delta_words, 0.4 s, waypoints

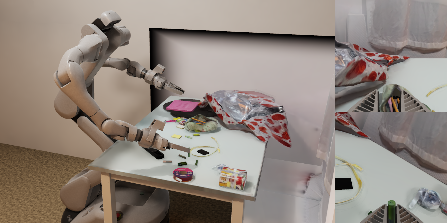R 91 761 1548, 90 39 19, 32 -29 -90, 9. L 81 634 2082, 88 36 -33, -35 -1 -94, 26. Camera 845, 0 34 94, 100 0 0

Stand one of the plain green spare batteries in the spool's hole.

R left 66 down 17 near 40 tipaway 16 cw 31 tipright 6 close 4 L right 0 open 1
